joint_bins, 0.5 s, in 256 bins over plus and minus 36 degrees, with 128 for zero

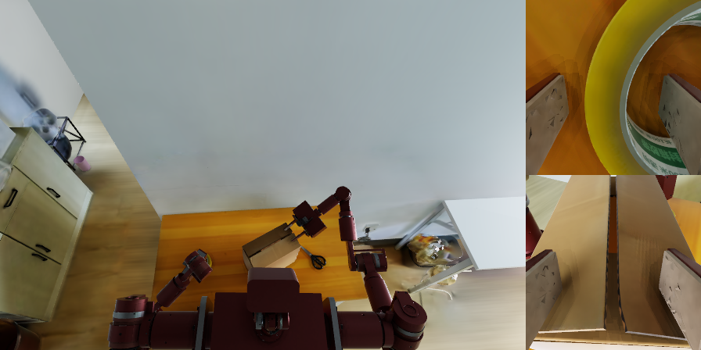R joints 151 -85 -98 -47 77 123 -87, 390 -116 248, -45 76 -47, 86 51 0, 51. L joints 72 86 -46 -108 -6 120 -104, 290 322 31, 10 15 -98, 86 -51 1, 47. Camera -85 38 1378, 57 -3 -82, 0 -100 3

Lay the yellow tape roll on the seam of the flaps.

125 126 137 130 116 131 121 173 131 131 124 130 134 126 133 157
